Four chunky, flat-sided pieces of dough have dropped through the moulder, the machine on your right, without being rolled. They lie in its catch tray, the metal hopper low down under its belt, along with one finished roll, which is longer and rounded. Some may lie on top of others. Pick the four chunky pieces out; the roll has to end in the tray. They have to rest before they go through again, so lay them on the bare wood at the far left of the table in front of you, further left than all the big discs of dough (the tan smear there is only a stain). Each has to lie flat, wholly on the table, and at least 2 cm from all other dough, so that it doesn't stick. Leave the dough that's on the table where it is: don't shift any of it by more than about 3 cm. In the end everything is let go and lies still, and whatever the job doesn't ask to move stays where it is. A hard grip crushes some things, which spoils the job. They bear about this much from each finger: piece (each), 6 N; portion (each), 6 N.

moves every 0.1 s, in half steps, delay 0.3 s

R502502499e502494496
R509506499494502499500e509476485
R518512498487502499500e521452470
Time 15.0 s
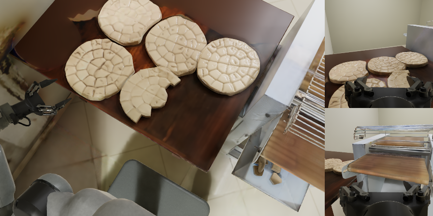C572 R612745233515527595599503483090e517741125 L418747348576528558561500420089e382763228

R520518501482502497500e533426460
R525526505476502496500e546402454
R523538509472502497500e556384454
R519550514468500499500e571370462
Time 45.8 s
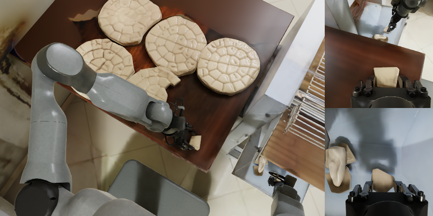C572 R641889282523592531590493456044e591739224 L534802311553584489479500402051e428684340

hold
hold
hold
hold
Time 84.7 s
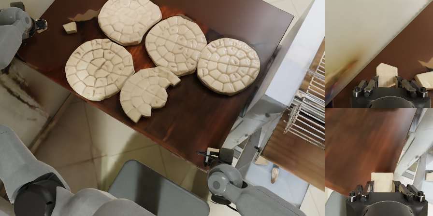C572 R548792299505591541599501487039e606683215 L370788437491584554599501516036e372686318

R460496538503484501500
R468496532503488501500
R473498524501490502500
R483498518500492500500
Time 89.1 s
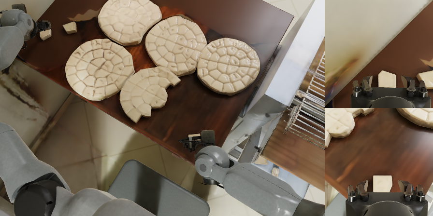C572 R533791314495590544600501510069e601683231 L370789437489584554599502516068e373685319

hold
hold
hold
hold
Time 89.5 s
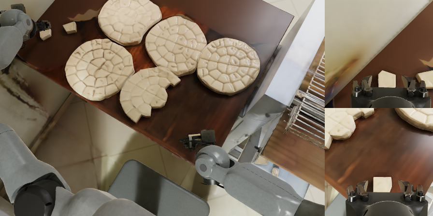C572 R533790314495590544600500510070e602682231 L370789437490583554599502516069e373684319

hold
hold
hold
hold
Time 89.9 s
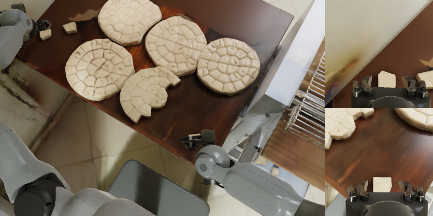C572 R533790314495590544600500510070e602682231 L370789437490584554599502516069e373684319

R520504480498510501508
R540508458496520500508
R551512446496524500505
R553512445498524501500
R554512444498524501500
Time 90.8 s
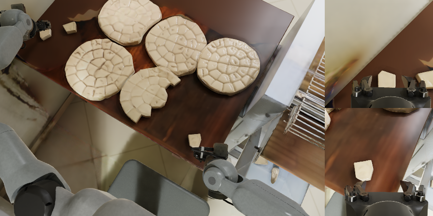C572 R545792302504591542600501490077e606684218 L370789437490584554599502516069e373684319

R537508465498516501500
R537512465498516501500
R547518458497522499500
R555524448496526500500
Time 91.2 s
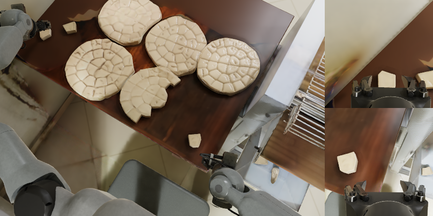C572 R553794294509592539597501477077e607685209 L370789437490583554599502516069e373684319

R552530452497522502500
R555536455498520501500
R551540458497520499500
R550546463500506500500
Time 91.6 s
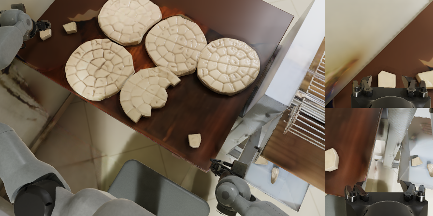C572 R562797286514592536593500464077e608687200 L370789437490583554599502516069e373684319

R550552470502494499500e495524432
R557558463502492499500
R537540472
R534544476500496500500
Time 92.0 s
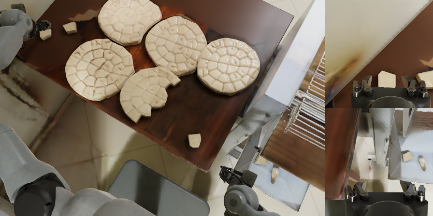C572 R570803281516592536591500458077e608689192 L370789437490583554599502516069e373684319

R535554487502490499500
R548568479501490497500
R533548481
R534548486500496500500
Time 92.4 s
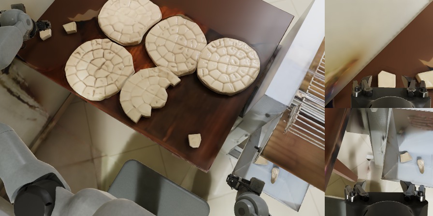C572 R579812277514591539593501465077e607693182 L370789437490583554599502516069e373684319

R536554496503490501500
R547568491501490497500
R531546492501494497500
R528546499502492499500
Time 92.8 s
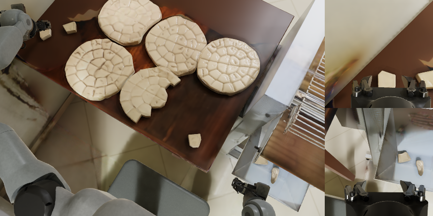C572 R586822275512590542595501470077e607695180 L370789437490583554599502516069e373684319

R536554508502490499500
R548566505501490497500
R528544503501492497500
R529544505499494498500
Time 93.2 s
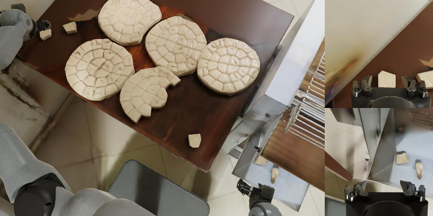C572 R593832275510589544597501476077e607696184 L370789437490583554599502516069e373684319

R535550518501494502500
R547558522502494499500
R530540514
R526540519500496500500
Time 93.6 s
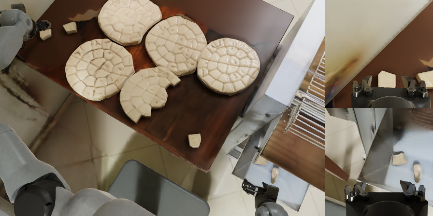C572 R600841277509589545598500480077e608699190 L370789437490583554599502516069e373684319

R534544531503494501500
R547552536503494498500
R527538520
R526538522499494498500
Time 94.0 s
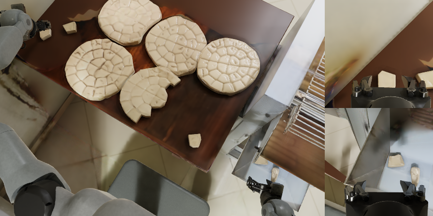C572 R607849281508588547599501483077e608703198 L370789437490583554599502516069e373684319

R532544532500494500500
R545550540503494498500
R524534527e488538526
R517540522
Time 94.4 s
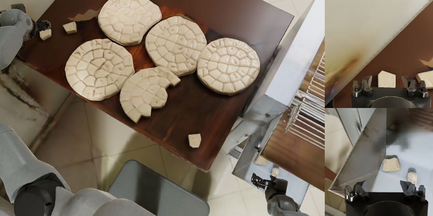C572 R614857286507588548599500486077e607709206 L370789437490583554599502516069e373684319

R517544527501496502500
R518546529
R513538525
R504526517500496500500
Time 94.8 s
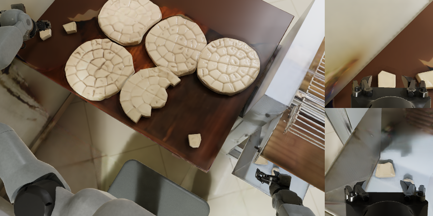C572 R621864292506587549599500488077e604716212 L370789437490583554599502516069e373684319

R500522514
R501520513
R497520514
R495516510
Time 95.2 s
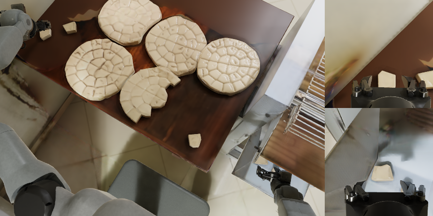C572 R624870295505587549599500490077e601723218 L370789437490583554599502516069e373684319

R495514510
R497514509
R497514509
R497514509
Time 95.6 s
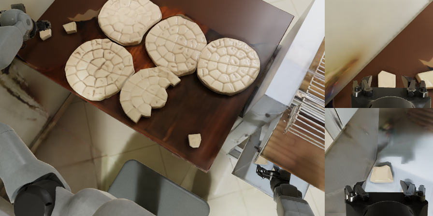C572 R624873297505587549599500490077e599726220 L370789437490583554599502516069e373684319

R495510508
R494506506
R494502502
R497502502
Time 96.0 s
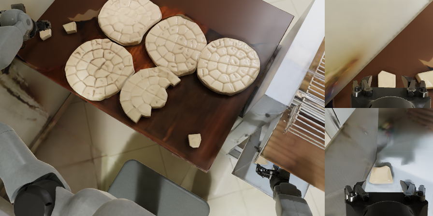C572 R625876299505587549599500490077e598729222 L370789437490583554599502516069e373684319

R497502502
hold
R496500500
hold
hold
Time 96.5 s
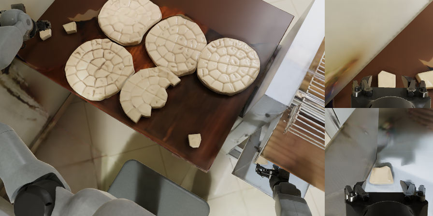C572 R625876299505587549600500490077e597729222 L370789437490583554599502516069e373684319

hold
hold
L518500503500504500500e505498504
L569500503497512499500e515494512
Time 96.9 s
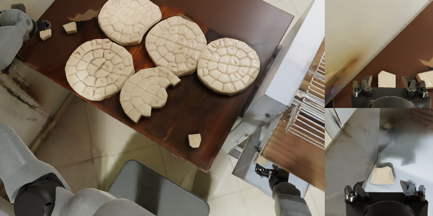C572 R624876299505587550600500490077e597729222 L370789437490583554599502516069e373684319

L641502502497526499500e528488522
L715504495496540500500e543480530
L771506474496550500500e556476535
L809504442496560500500e568472539
L831506397494568502500e576470537
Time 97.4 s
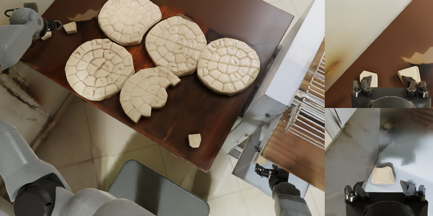C572 R624876299504587550600500490077e597729222 L382789437494584554600502508069e376683321

L703504424496542500500e547482522
L704502395496544500500e552480521
L742506340497560502500e570474524
L705502364496550500500e561478520
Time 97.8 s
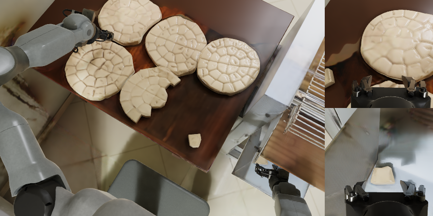C572 R624876299504587550600500490077e597729222 L445789426515586549594503466069e391677329

L676500342496548500500e557480515
L682506291498560504500e574478515
L652502322496550500500e561482513
L612502319495546503500e555484508
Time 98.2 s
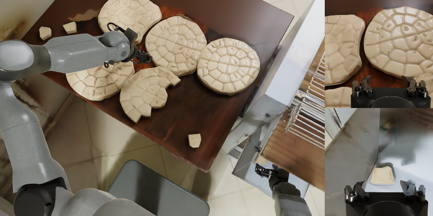C572 R624876299504587550600500490077e597729222 L484789402529587541578503437069e403672333

L607502282498554504500e568480506
L589498317496544500500e555484505
L551500334496538500500e546488501
L542498321497544502500e554486499
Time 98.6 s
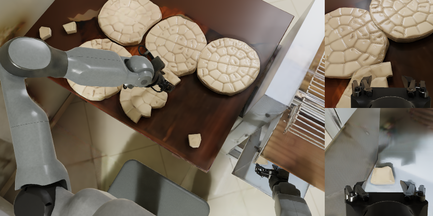C572 R624876299504587550600500490077e597729222 L513790366539588527551504414069e414669335

L538498288495550503500e563486498
L515498345497536502500e544490498
L504498407497520499500e525494498
L502498463499508498500e509498499
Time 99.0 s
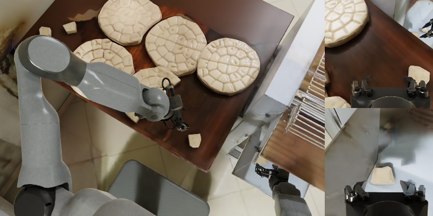C572 R624876299504587550600500490077e597729222 L526790328544589511522501402069e426666336

L500498493
hold
hold
hold
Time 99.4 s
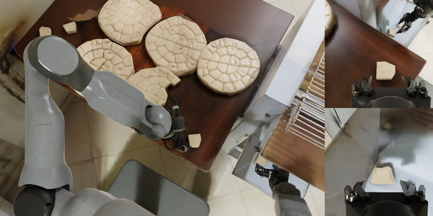C572 R624876299504587550600500490077e597730223 L527790312545589504509500400069e432665336

R502520511 L509518499
R503538519 L517536501500502500500
R496546527 L518544503
R491546527 L517540504
R492540522 L514534503
R493534519 L511530502
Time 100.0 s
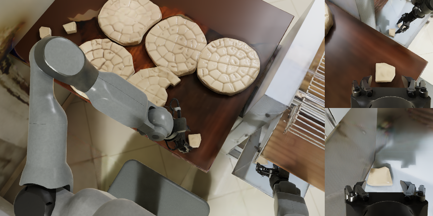C572 R626880301505587550600500490077e594734225 L529793312546589504508500400069e435667336

R492532517 L510528505
R495530518 L511528502
R492522510500500500495 L507518503501500502495
R492512505499500498495 L501508502501502502495
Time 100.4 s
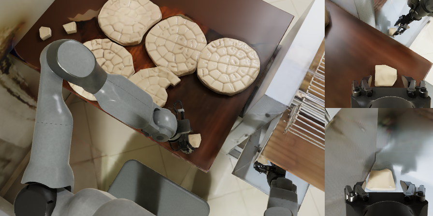C572 R626886305505587550600500491077e585744229 L532799312546589504508500400069e439672337

R492504503500500500495 L499502503500500500495
R497500502500502500495 L498504501500500500495
R497500502500500500495 L498502501500500500495
R498500501501500502495 L498502501498500501495
